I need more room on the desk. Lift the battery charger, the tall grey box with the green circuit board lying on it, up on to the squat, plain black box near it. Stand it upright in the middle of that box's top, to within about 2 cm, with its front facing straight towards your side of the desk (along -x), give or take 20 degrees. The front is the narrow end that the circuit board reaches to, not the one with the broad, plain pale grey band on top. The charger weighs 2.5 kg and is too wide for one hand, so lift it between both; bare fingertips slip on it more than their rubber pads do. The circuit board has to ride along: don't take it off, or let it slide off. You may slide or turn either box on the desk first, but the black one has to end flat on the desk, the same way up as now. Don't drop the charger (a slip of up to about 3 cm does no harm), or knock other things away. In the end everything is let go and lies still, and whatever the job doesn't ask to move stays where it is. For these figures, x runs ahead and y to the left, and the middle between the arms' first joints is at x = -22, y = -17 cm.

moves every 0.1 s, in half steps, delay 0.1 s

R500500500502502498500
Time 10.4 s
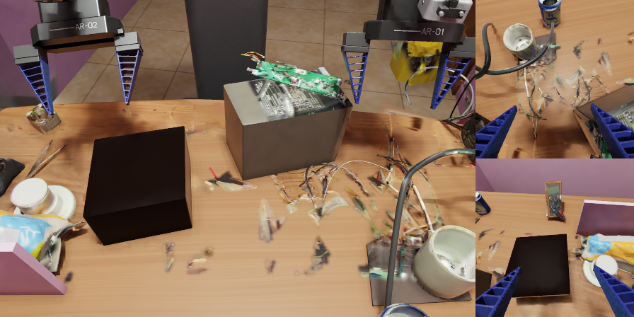C551 R449584343516559420402502482104e432540463 L558586346494583444401502514103e567549443

R500500500502506494500 L500498502
R500494496509518480500e491508484 L496496508504502504500e544490498
R500492496518528469500e491514472 L493494514506504508500e560486497
R504486492526536455500 L493488520505508512494
R505482490535546442500 L487484525507508516494
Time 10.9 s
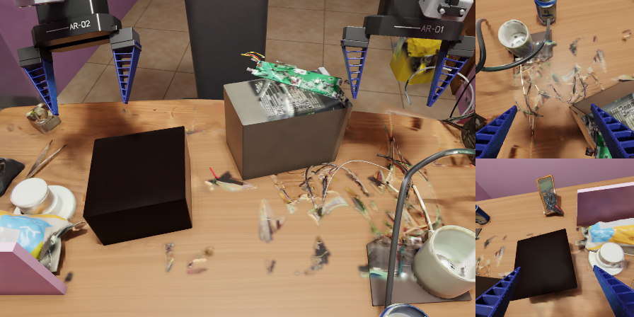C551 R449584344514565425402521499104e432542458 L557585348488584447401497517102e574547442

R514478491541548436500e502530414 L490484534511508517490e546484502
R524478495543546436500e485522409 L486484539513510517493e554480505
R540484502547540444500 L488486543511510513489
R556488507551538447500 L484488545511510513492
R573490512552536455500e516508417 L484492547512512507489
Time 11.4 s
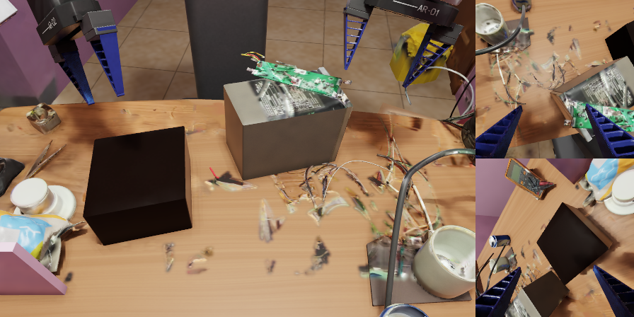C551 R457581345528581448437556553104e435548438 L552581358471586457405480524087e583544443

R577494518554536463500e510502426 L486494545510512501492e542478508
R581500522551532475500 L482498547510514497489e548474502
R585502524551530481500 L479504549512514493493
R587504526542526496500e469488442 L477508549513514487489
R579512530533520512500e457484440 L478508545511514483492e533484472
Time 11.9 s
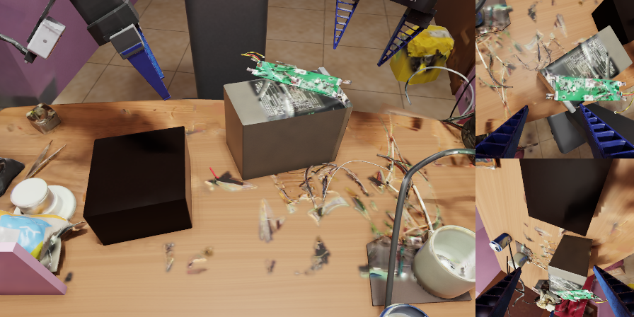C551 R478580351539589477476534591104e439548419 L548581370469590470408479532070e590540443

R582514532517510525500 L476510545511514479490e538482456
R579516530506502536500 L480514543511514475493
R574514532502496540500e483444371 L478514537511514477492
R563516527498494542500 L480512531511512479495e533474408
R545514518496494534500 L489510521509508482495e545460404
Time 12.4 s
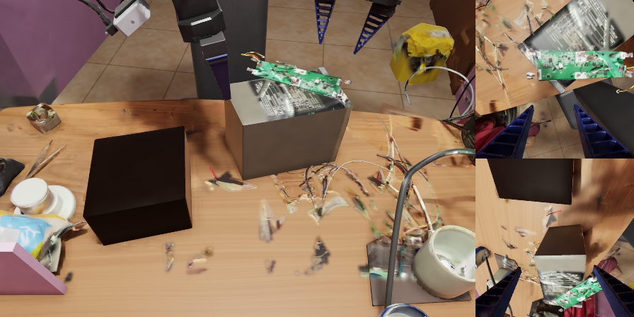C551 R497583358513598486480516597104e433540397 L543584381485597483408493539056e594538432

R533510514499494526500e542444422 L497508514505508484500
R518504507499498516500e525458447 L496504508502506492500
R510500499498498508500 L498502504e514478463
Le515480473
hold
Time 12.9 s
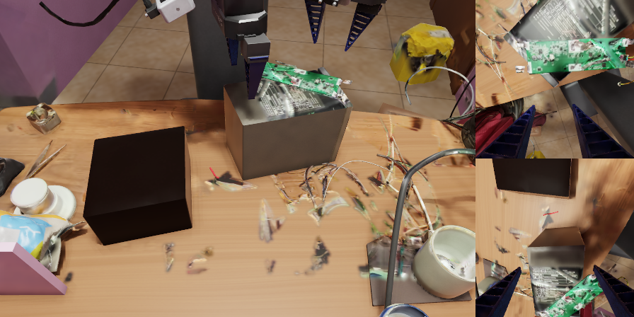C551 R503585361497599485475514596104e440530381 L542586384493599487409499542053e600532417

hold
hold
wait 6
R500514500 L498524496500500498500
R500530498 L498548492
R498536498500498500500 L498554498e508492494
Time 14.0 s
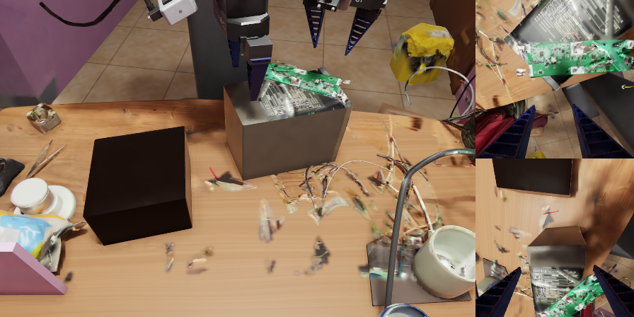C551 R504587361497599485475514596104e440529381 L542589383493599486410500543053e601531416

R496534498e485482483 L500548504502498500500e510488493
R496526496e485470473 L502542500
R495514488 L500542500
R499508486502498502500 L498540502
R499504484506498502500 L496534502502498500500
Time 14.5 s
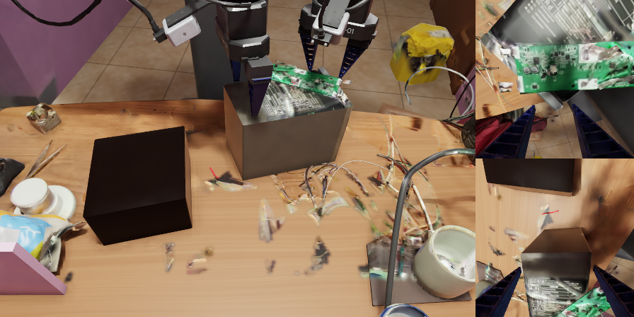C551 R504593360497599486473513595104e438526378 L541600382494599486409500542053e601530417

R503504486510500503500e509468472 L496524498e497500490
R503504490512500503500e512464469 L496518496e499496484
R495508488510498507500 L496508492500498498493
R495512490510500505500 L494504492500498500493
R496516492508500502500 L490502492500500500488
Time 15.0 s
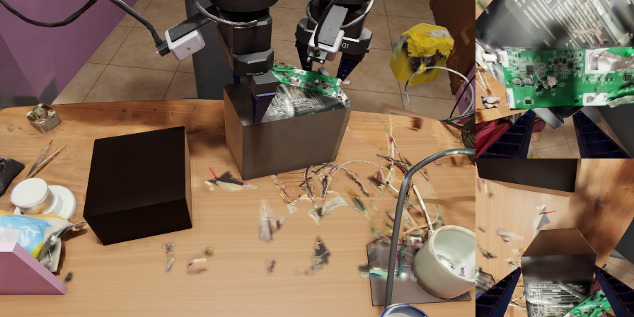C551 R505595359495600496471503596104e441522374 L540605381494599487408500540048e600531415

R498520494e505486490 L492500492500500500491
R500522496e503486490 L494500494500500500486
R494524496 L496500496500500500490
R494520498 L496500496500500500486e503492484
R494514500 L498500496500500500490e503490482
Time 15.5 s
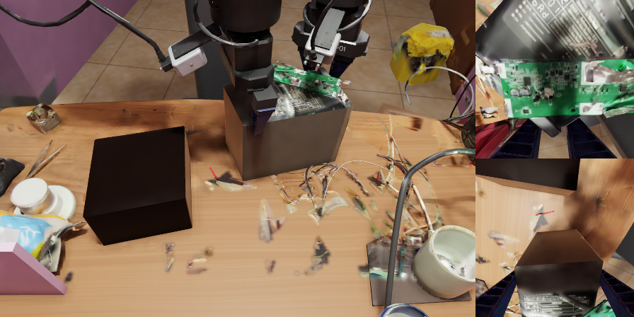C551 R505599358494600498471500596104e442520373 L539605379494599487408500540028e599532414

R498506500500500502489 L500500496500500500483
R498504500502500502489 L498500498500500500486
R500502500500500500491 L496498496498500500491
R500502500500500500491 L496498496498500502492
R500502500500500500491 L496498496500500502492
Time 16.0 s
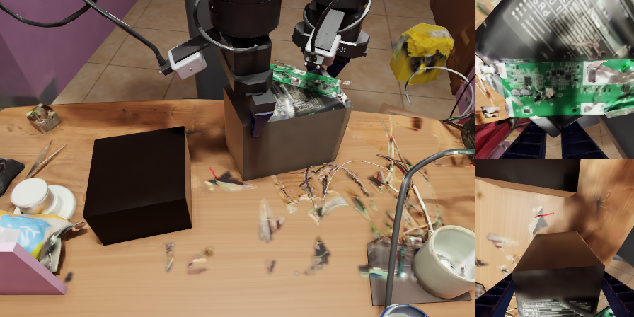C551 R504601358493600498471500596103e443521373 L539605380495599488408500540017e599531412

L496498498500500502492
L496498498498500500483
L496498498
L496498498
L496498498
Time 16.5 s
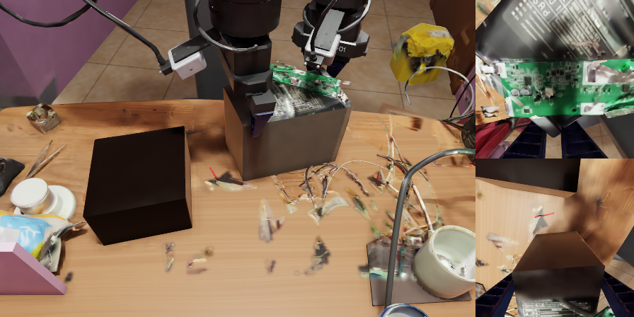C551 R504601358493600498471500596103e443520373 L539605380495599487408500540017e599531411

L496498498
L496498498
L496498498
L496498498
L496498498
L496498498
L496498498
L496498498
L496498498
L496498498
L496498498
L496498498
L496498498
L496498498
R500498500 L496494496
R500494500 L496492494
R500476500 L496474494
R500460500 L496456494
R503440490 L497440486
R505432486e491458474 L497432480e510470458
R499432482e489452471 L491432478e507466448
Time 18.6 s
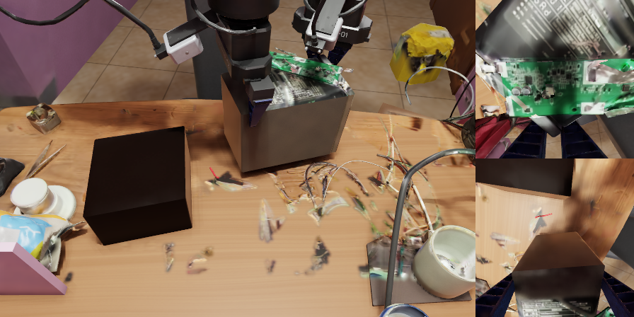C551 R503593359492600500472498596103e441518371 L538597380495599489408499539017e599529408

R495436478496496498490 L489436475
R487440479 L479442477498500502490
R483442475498494498490 L473444473
R475446471498494498490e471448480 L466446468496496502490e475468433
R472448469498494498490e467444482 L462448466496494500490e472460424
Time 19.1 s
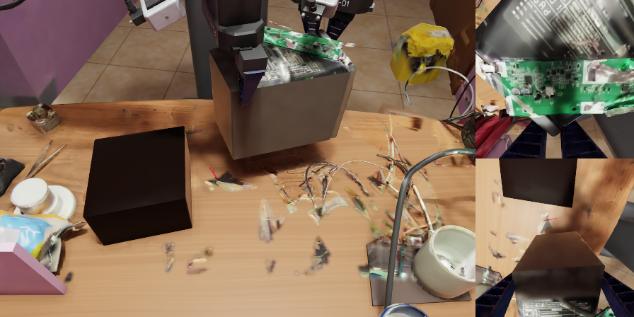C551 R499580354493600500471498596103e437508367 L534584376494599489408499538017e596525397

R460458462496492498490 L450458461496496500490
R452466461498492498490 L442466463496496500490
R444480461500492498490 L434480463496494502490
R442488459500490498490e454470504 L432488460498492500490e439472443
R442494459500492498490e456470506 L432492458498492500490e439462441
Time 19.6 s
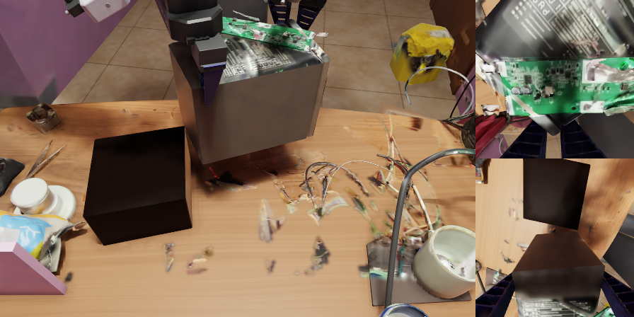C551 R487572345493600499464499593103e427500365 L520577369495599488406499533017e583521383

R440492457498492500490 L432492454496492500490
R440494459498492500490 L432494458496492500490
R440496461500492500490 L430494460498492500490
R442496465500492498490 L432494462498492500490e434462465
R440494469500492498490 L432494466496490500490e436454465
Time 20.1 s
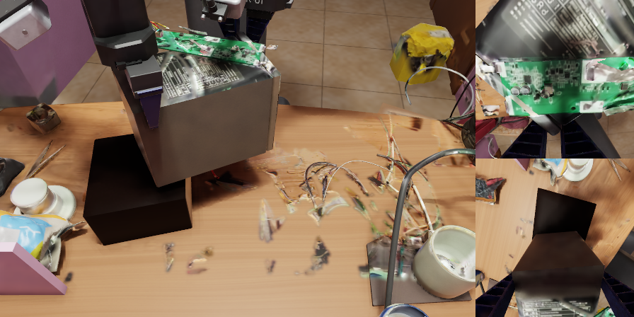C551 R470572335493600498458499591103e417495368 L502577361496599488404499527016e566517373

R441494477498492498490 L433492473496492498490
R441494483500494498490 L433492479496492498490
R446496489500492500490 L439494487498492500490
R452494492500494500490 L447494487496492500490e449464487
R466494496500494498490 L460494490496494500490e463456486
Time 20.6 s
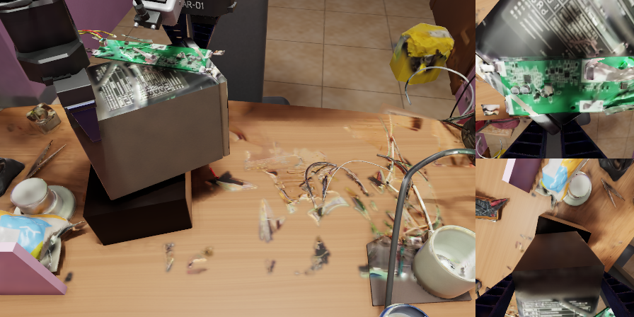C551 R455573330493600498452499588103e409493371 L484577358497599488402499520016e550511369

R474492497 L471492488496496498490
R490494497 L487494489
R496494500 L495494490
R502494498 L501494490e503472490
R504492498 L501494488e503472490
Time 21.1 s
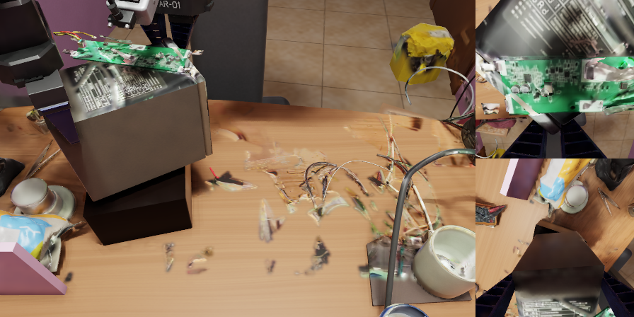C551 R450573330493600498450498587103e406492373 L478577358497599487402500518016e543506368

R504492498 L503494486
R506492498 L503494488
R506492498 L503494488
R506492498 L503494488
R504494500 L503494490
R504494500 L502496492
R504494500 L502496492
R504494500 L502496492
R504496500 L502496492
R504496500 L502496492
R504496500 L502496492
R504496500 L502496492
R504496502 L500496494
R504496502 L500496494
R504496502 L500496494
R504496502 L500496494
R504496502 L500496494
R504496502 L500496494
R504502502 L502502494
R504506502 L502506494
R504514502 L502514494
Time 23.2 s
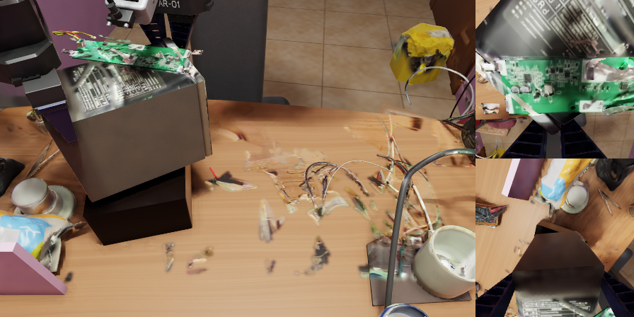C551 R450572329494600497451499587103e406492373 L479576358498599487402500518016e543503367

R504518502 L500518496e502490496
R504520504 L500518496e500486496
R504516502 L502514494
R506512502 L504512494
R504510502 L502510496
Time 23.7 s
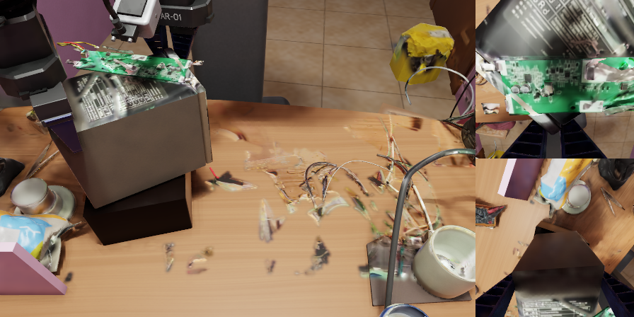C551 R450576329494600497451499587103e406494374 L478580357498599486402500518016e543502366

R504508504 L502508496
R504506504 L502506496
R504504504 L500504496
R504504504 L502502496e502492496
R504502504 L502502496e502492496
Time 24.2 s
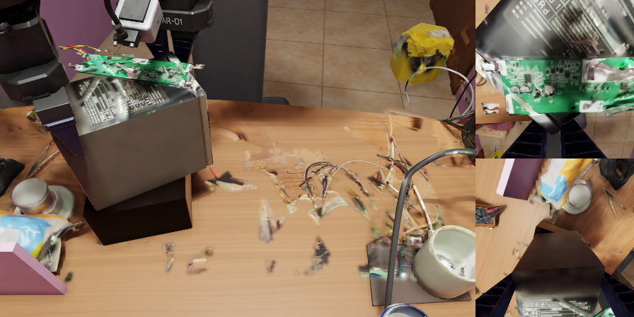C551 R450577329494600497451499587103e406494374 L479581357498599486402500518016e543503367

R504502504 L502502496
R504502504 L502502496
R504502504 L502500496
R504502504 L502500496
R504502504 L502502496
R504502504 L502502496
R504502504 L502500496
R504502504 L502500496
R504502504 L502502496
R504502504 L502502496
R502502502 L500500498500498500537
R500500500 L500500500500498500537
L502502504500500500529
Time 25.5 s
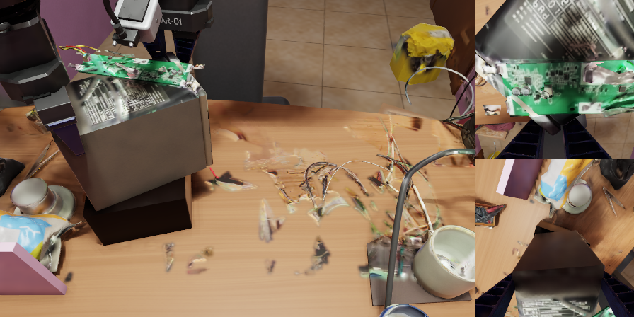C551 R450577329494600497450499587103e406494374 L478581357497599486402500517032e543502366

L505506512502500500509
L507504520
L509502526
L512496533
L516490535e508488494
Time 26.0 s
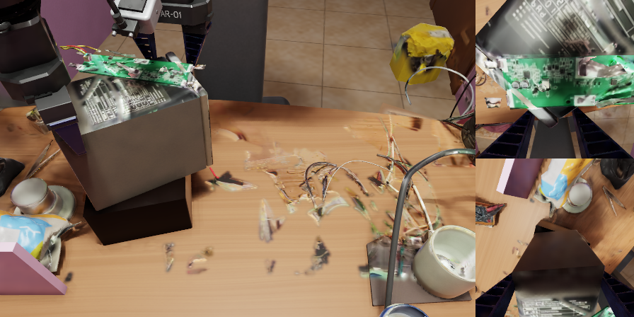C551 R450577329494600498450499586103e406494373 L478580359496599485401499517051e544501366

L524482535e516480493
L533474530
L551470525
L559466521
L571470516
